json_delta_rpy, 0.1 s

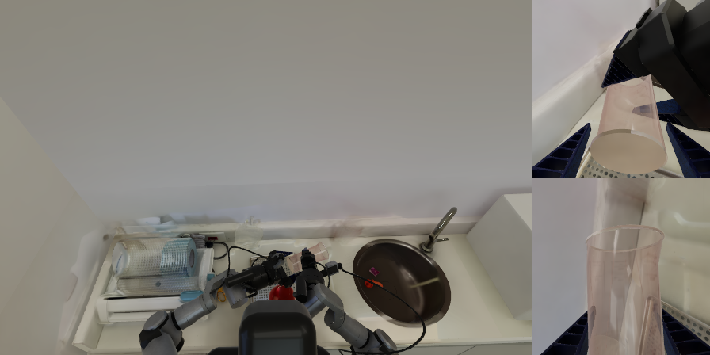R 472 -169 139, 85 -15 -50, -52 -19 -83, 63. L 440 -116 146, 44 -87 -23, -90 -42 -12, 83. Camera -86 -21 1191, 69 1 -72, -2 -100 -3

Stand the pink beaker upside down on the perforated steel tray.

{"right": {"grip": 0.55}, "left": {"position": {"x": 0.5, "y": 0.1, "z": 0.0}, "rotation": {"roll": 0.3, "pitch": 0.0, "yaw": 0.0}, "grip": 0.67}}
